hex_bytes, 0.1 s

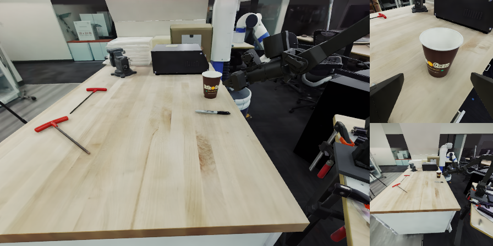R 184 228 639, -65 43 63, 69 0 72, 86. Camera 334, -1 56 83, 100 1 0

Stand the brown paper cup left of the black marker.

7E580E82680581F805000
